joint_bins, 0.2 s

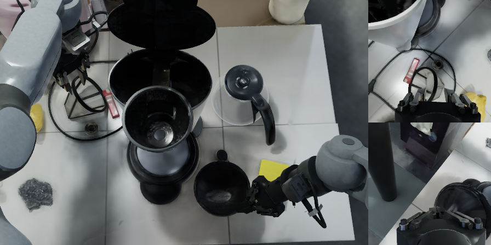R joints 54 24 -110 115 28 10 -49, 318 -126 116, -14 55 -82, 81 54 23, 2. L joints 136 77 -60 -41 -44 -37 74, 622 250 152, -16 2 -99, -68 73 13, 39. Camera 121 4 1244, 35 -1 -94, -3 -100 0

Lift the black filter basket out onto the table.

126 129 128 127 127 129 130 0 128 128 128 128 128 128 128 116
